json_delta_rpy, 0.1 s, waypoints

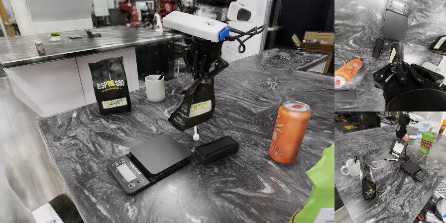R 490 -64 181, -2 18 -98, 1 98 18, 7. Camera 36 -367 388, 65 60 -47, 66 -75 -3

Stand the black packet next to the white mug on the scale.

{"arm": {"position": {"x": -69.2, "y": 11.4, "z": -4.7}, "rotation": {"roll": 0.1, "pitch": -1.1, "yaw": 6.7}, "grip": 0.01}}
